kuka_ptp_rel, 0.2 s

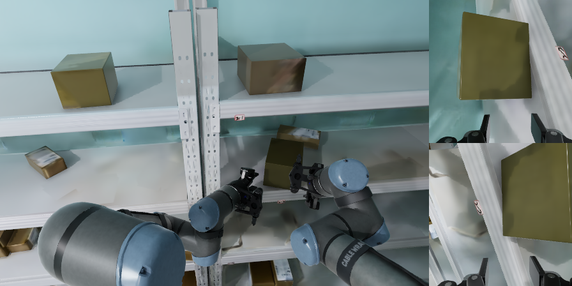R joints -63 -69 -129 -33 73 -58, 505 -278 61, 66 1 -75, 74 -20 64, 48. L joints -111 -105 -123 29 79 88, 545 -107 58, 80 -51 -32, -32 9 -94, 47. Camera -181 -5 696, 83 4 -55, 3 -100 -2

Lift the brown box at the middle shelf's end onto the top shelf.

R: PTP_REL {A1 -0.62, A2 -1.05, A3 0.59, A4 0.61, A5 0.38, A6 -0.50}
R: GRIP(47.5)
L: PTP_REL {A1 0.00, A2 -0.55, A3 0.83, A4 -0.30, A5 0.00, A6 0.00}
L: GRIP(46.3)
